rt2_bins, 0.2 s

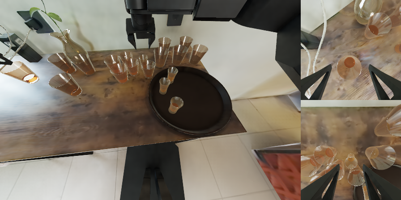R 623 73 119, 26 3 -97, 11 -99 0, 57. L 518 630 122, 37 -21 -91, -49 -87 0, 96. Base. Camera 216 26 327, 50 1 -86, 2 -100 0

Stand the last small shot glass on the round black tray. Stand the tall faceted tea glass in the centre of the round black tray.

0 128 128 128 128 128 128 109 127 130 127 128 129 129 6 128 128 128
